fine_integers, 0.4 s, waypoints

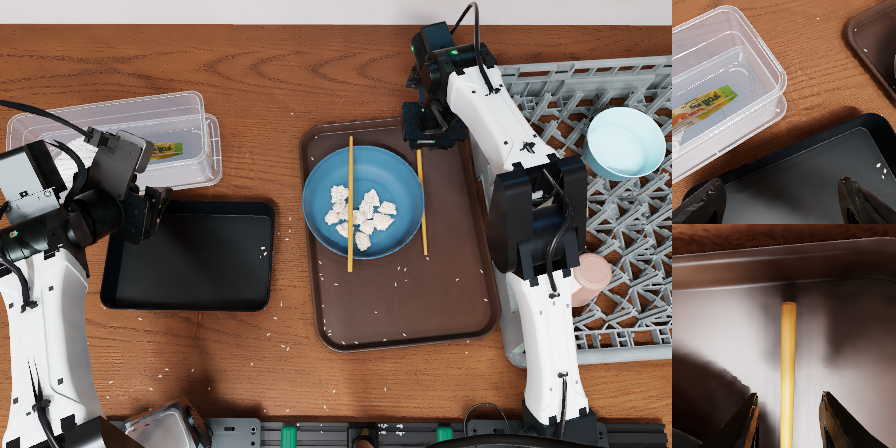R 488 -109 37, 6 8 -100, 3 -100 -8, 27. L 333 299 202, 63 -29 -72, -40 -92 1, 53. Camera 26 39 914, 34 0 -94, 0 -100 0
48783,-10870,3745,-30606,-363,-879,2706,33255,29858,20184,27153,-5626,10828,5266

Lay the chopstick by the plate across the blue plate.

48733,-10884,1310,-30430,-533,-719,2700,33261,29831,20181,27153,-5625,10827,5214
